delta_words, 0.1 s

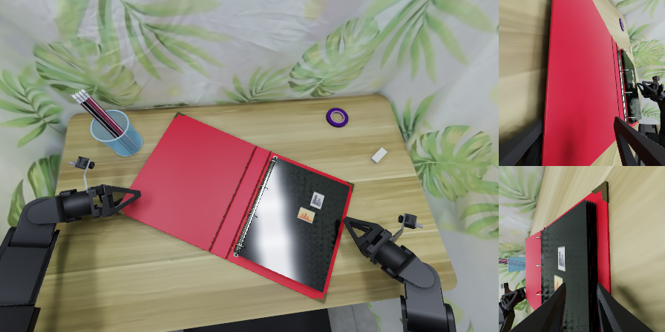R 284 579 66, -50 52 70, 52 82 -24, 32. L -266 577 137, 82 46 34, 55 -80 -25, 68. Camera 620, 5 93 35, 100 -5 0

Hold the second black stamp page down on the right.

R left 5 up 1 away 7 tipaway 1 close 1 L right 0 tipaway 0 close 1
